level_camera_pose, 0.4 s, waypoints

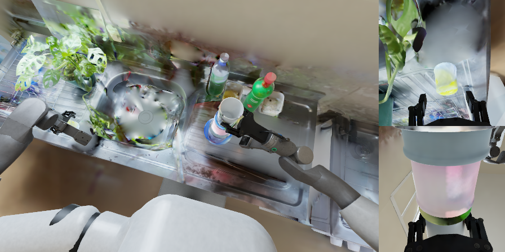R 127 545 213, -86 -19 47, -48 0 -88, 62. L -506 712 243, -32 93 20, -52 0 -85, 67. Camera 923, 0 95 31, 100 0 0
R532636303414481547452500412062 L373678311468593520448500415067

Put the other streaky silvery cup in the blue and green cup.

R532640303414481548452500412072 L374678311468593520448500415068
